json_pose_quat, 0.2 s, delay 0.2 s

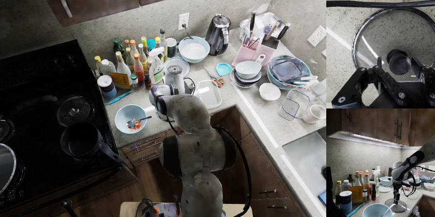R 675 53 193, 0 0 -100, -90 43 -1, 55. Camera 127 100 1211, 46 0 -89, 0 -100 0
{"arm": {"position": [0.675, 0.053, 0.193], "rotation": [0.000, -0.533, 0.846, -0.003], "gripper": 0.055}}

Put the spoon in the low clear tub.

{"arm": {"position": [0.650, 0.087, 0.303], "rotation": [-0.015, -0.586, 0.810, -0.012]}}
